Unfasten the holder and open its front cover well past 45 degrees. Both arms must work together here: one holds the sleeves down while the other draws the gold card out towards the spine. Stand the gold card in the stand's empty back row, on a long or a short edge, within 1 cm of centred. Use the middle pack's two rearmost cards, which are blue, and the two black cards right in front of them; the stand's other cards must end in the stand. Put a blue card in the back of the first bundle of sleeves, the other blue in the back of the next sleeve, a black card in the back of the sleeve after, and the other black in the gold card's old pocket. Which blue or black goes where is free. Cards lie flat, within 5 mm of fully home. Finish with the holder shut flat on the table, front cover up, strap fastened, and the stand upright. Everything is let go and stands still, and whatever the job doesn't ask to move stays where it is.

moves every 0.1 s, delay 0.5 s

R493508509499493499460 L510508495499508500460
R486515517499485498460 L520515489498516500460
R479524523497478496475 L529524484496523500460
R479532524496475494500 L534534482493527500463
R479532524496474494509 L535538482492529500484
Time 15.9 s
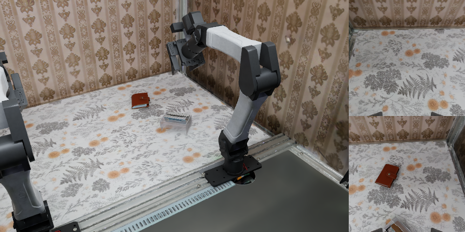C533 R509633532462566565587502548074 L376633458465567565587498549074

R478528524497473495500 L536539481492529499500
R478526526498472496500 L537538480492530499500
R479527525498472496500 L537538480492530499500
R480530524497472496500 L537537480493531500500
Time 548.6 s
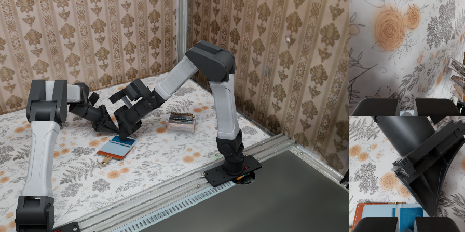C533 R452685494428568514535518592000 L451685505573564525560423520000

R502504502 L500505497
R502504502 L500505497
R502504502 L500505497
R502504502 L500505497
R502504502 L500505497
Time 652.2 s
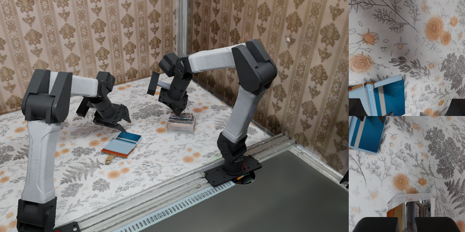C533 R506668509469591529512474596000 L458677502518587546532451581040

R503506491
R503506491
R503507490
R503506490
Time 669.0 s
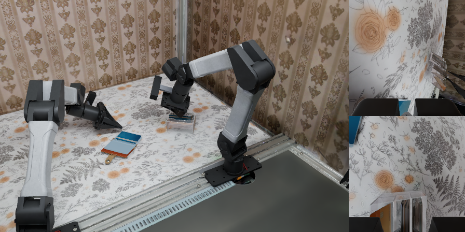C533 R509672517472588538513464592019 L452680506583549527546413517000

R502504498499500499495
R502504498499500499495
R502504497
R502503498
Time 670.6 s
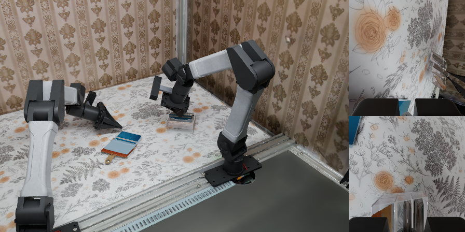C533 R508672517471588538513464592011 L452680506583549527546413517000

hold
hold
hold
R501500499
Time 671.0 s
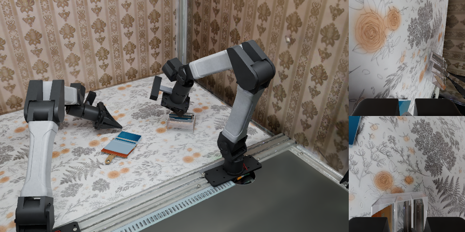C533 R508673517471587539513463592011 L452680506583549527546413517000

R500499498
R500498498
R500496498
R500496498
R500496498
R500496498496500500500
R500496499492500501500
R498494503490501502500
R494494506489500504500
R492494507489500505500
R492494506489499505500
R491495506490499505500
R491495506490499505500
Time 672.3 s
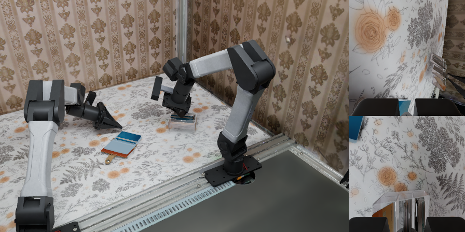C533 R510672516473590534512468594011 L452680506583549527546413517000

R491495506490499505500
R490496506490499505500
R490496507490499505500
R490496507490499505500
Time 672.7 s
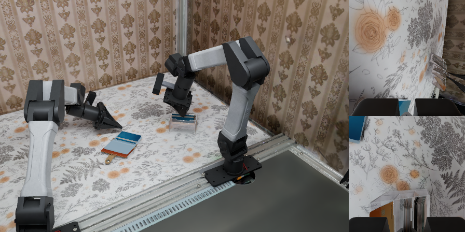C533 R511672516472593523514480597011 L452680506583549527546413517000

R490496507490499506500
R490497507491499506500
R490497507491500506500
R490497507491500505500
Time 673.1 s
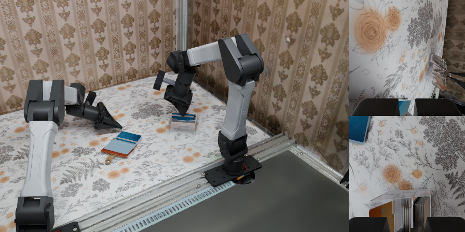C533 R511672517471595514514490598011 L452680506583549527546413517000

R490498507494500505500
R490498507497499505500
R491498506499499504500
R491498506499499504500
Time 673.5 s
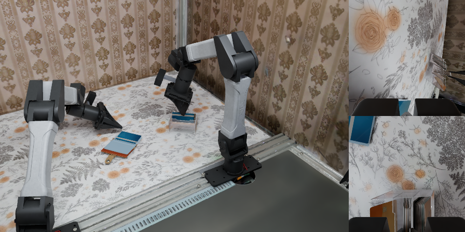C533 R511671517469595502514502599011 L452680506583549527546413517000

R491498506499499503500
R491498506499499503500
R492498505500499503500
R494498504
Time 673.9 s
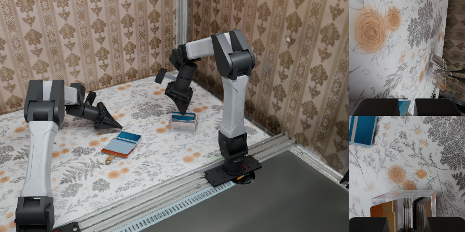C533 R511671517468595497515508599011 L452680506583549527546413517000

R496498504
R497498504
R498498504
R499498503
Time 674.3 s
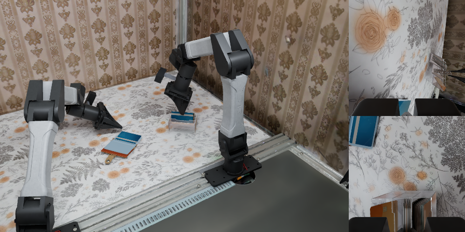C533 R510671518467594495515511598011 L452680506583549527546413517000

R499498503
R499498503
R499498503
R500498502
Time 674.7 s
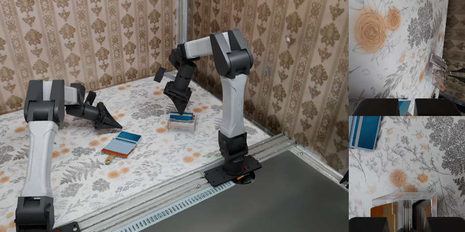C533 R509671518466594494514512598011 L452680506583549527546413517000

R500498501
R500498501
R500498501
R501499502
R501499501
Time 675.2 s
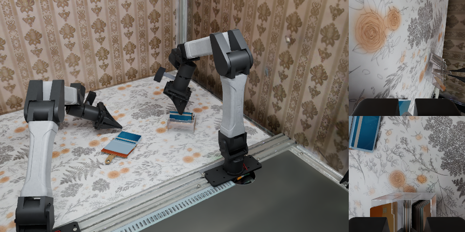C533 R509671518465594494514511598011 L452680506583549527546413517000

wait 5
R501500501
R501501500
hold
R501502499
R501502498
R501502498
R501502498
R501502497499501500514
R501502497
R501502497499501500496
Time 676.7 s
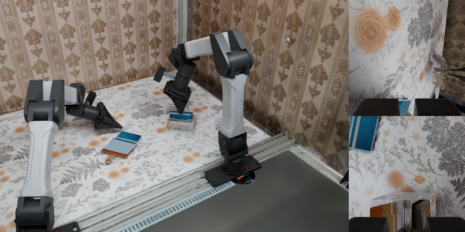C533 R509671519465594496514510599011 L452680506583549527546413517000

R502502496499500499493
R502502496
R502502497499500499496
R502502497499500500493
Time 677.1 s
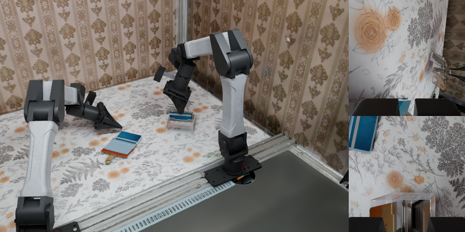C533 R509671519465594496514509599022 L452680506583549527546413517000

R502502497
R501501497
hold
hold
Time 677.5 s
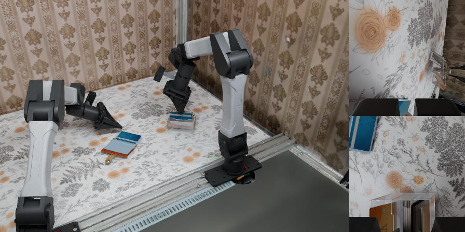C533 R509671519465594496514509599017 L452680506583549527546413517000

hold
hold
hold
hold
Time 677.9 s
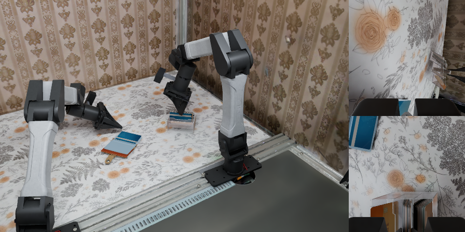C533 R509672519466594495514510598014 L452680506583549527546413517000

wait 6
R499500500500500500511
R499500500500500500510
hold
hold
hold
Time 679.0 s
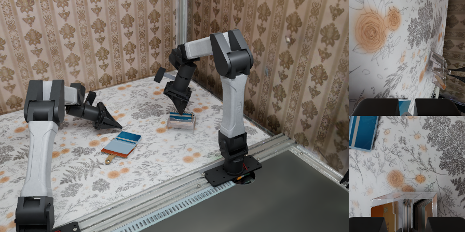C533 R509672519465594496514510599014 L452680506583549527546413517000

hold
hold
hold
hold
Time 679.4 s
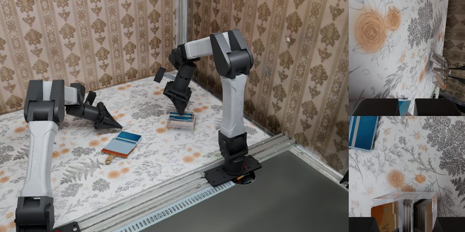C533 R509672519465594496514510599023 L452680506583549527546413517000

R500498500
R500495501
R500493501
R499491502
R498489503
R498488503
R499488503
R499488504
R498490504
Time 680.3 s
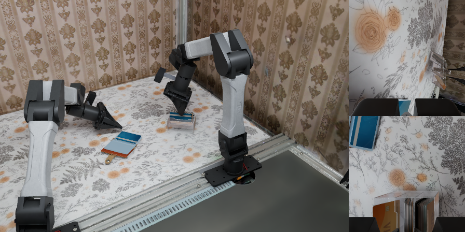C533 R509671518466594494514511598023 L452680506583549527546413517000

R498492504
R498494503
R499495502
R499495502
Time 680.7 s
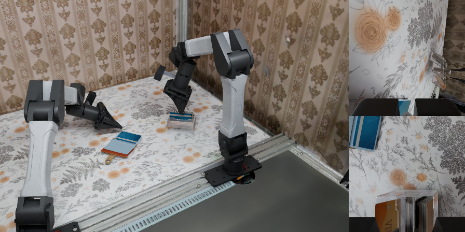C533 R509669518466594494514511598023 L452680506583549527546413517000

R499495502
R499496502
R499497502
hold
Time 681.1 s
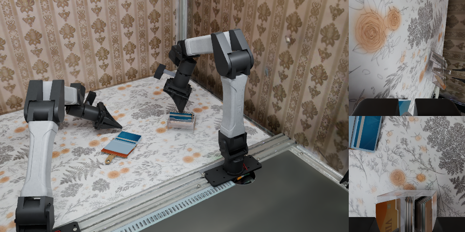C533 R509668518466594495514511598023 L452680506583549527546413517000

hold
hold
hold
R500503500
R500504500
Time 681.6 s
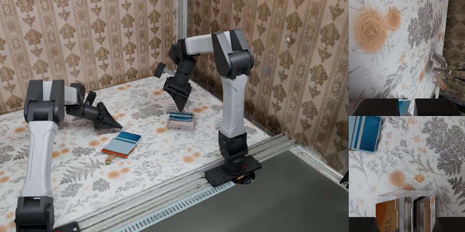C533 R509667519465594496514510599023 L452680506583549527546413517000

R500506500501500500500
R500508500
R501510500501500499500
R503512497
R504514496500501498500
R505515495
R505513495
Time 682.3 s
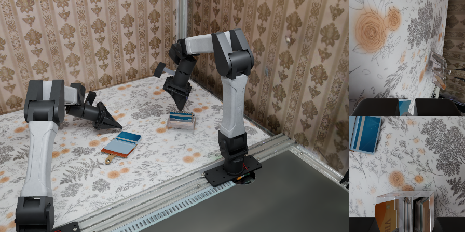C533 R509667520465594497514509599023 L452680506583549527546413517000

R505510496
R505509497
R506509497
R506509498
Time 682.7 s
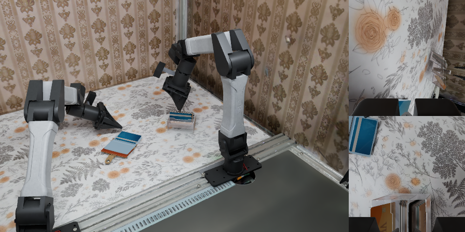C533 R508668521464593499514507599023 L452680506583549527546413517000

R505509498
R505509499
R505509499
R505509500
R504509500
R504509500
R504509500
R504509499
R504508499
R504508497
R504507496
R503504496500500498500
R502501496502500498500
R502499496504500498500
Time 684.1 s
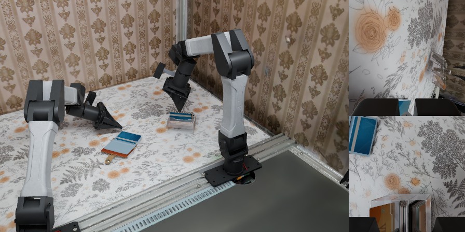C533 R508668521464593499514506599023 L452680506583549527546413517000

R502495496505500498500
R501493495506500498500
R500491495506500499500
R500491495513500499495
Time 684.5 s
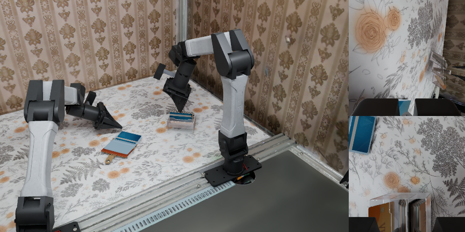C533 R509669521465594500514506599023 L452680506583549527546413517000

R500493494519500498495
R501494491522501496493
R503495491522502494494
R506498494521503494494
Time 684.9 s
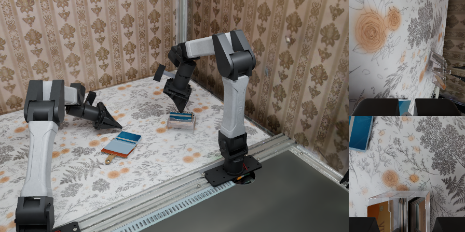C533 R509669521467594503514501599023 L452680506583549527546413517000

R508500496520504494495
R509502497519504495495
R508502497518504495500
R508500498512503496500
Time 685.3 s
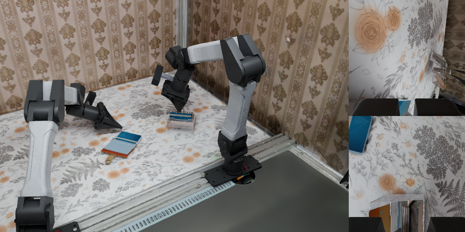C533 R507667519466591522512481597011 L452680506583549527546413517000

R507499499507503497500
R505497500504503498500
R502497498
R501498497
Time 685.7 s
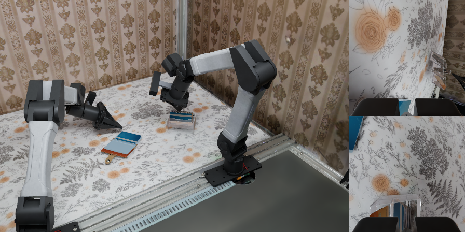C533 R507668518469585542511459591000 L452680506583549527546413517000

R501498497
R501499497
R500500498
hold
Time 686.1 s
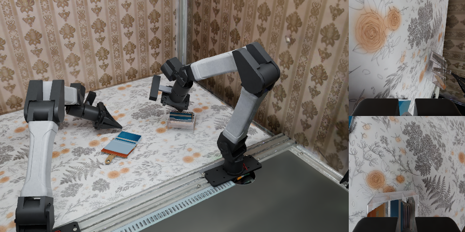C533 R509668519473583549511452587000 L452680506583549527546413517000

hold
hold
hold
R500501499
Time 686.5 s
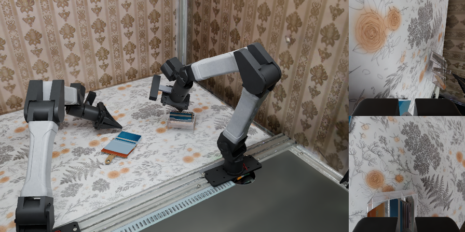C533 R509668518474582551512451586000 L452680506583549527546413517000

R500502498
R500502497
R500502498
R500501499
R500501500
hold
R499500501
